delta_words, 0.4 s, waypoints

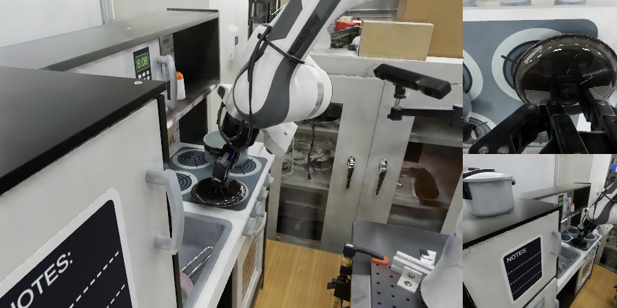R -25 416 677, -31 95 9, -32 -1 -95, 27. Camera 464, 0 46 89, 100 0 0

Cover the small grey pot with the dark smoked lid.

R right 4 up 77 away 87 tipaway 3 tipleft 1 close 27
